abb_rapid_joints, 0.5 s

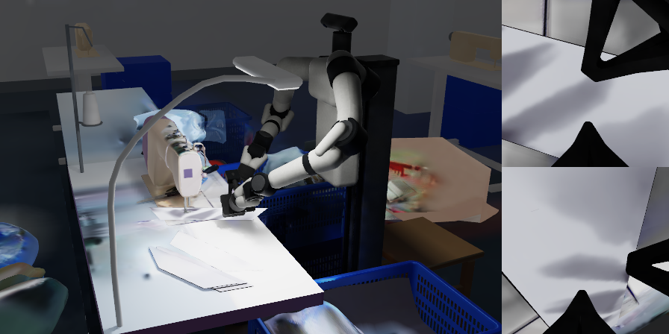R joints 1 49 -51 -136 -95 2 -64, 360 -12 34, 52 19 -84, 37 83 42, 0. L joints -35 49 -65 -96 19 -2 -43, 370 37 28, -5 -76 -65, -100 5 2, 0. Camera 896 1710 819, -31 -89 -34, -94 33 0
T_ROB_R: MoveAbsJ [1.1,48.9,-50.5,-136.5,-95.2,2.5,-64.0], vmax, fine, tool0;
T_ROB_R: g_MoveTo 0.0;
T_ROB_L: MoveAbsJ [-34.9,49.1,-65.4,-95.7,18.9,-1.5,-42.8], vmax, fine, tool0;
T_ROB_L: g_MoveTo 0.0;

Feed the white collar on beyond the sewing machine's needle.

T_ROB_R: MoveAbsJ [7.8,47.6,-56.0,-138.0,-105.0,13.2,-67.5], vmax, fine, tool0;
T_ROB_L: MoveAbsJ [-33.4,41.7,-60.6,-86.7,16.9,-4.8,-47.5], vmax, fine, tool0;
